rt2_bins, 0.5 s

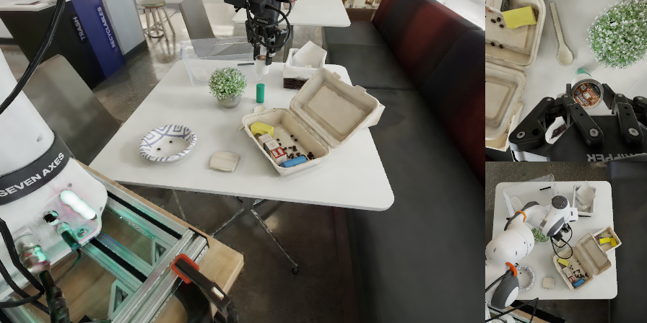R 611 -74 158, -2 3 -100, 30 95 2, 48. Camera -38 -400 441, 60 38 -70, 52 -86 -2

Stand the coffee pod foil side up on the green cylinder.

0 135 136 128 127 126 127 233
